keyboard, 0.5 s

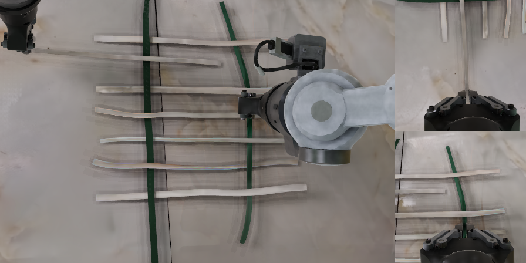R 259 853 296, -1 94 34, 100 0 3, 7. L -90 827 350, 1 100 0, 3 0 -100, 7. Camera 872, 19 94 27, 98 -20 0

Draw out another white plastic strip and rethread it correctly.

R> x4 L> d48 f11 w2 l2 x4
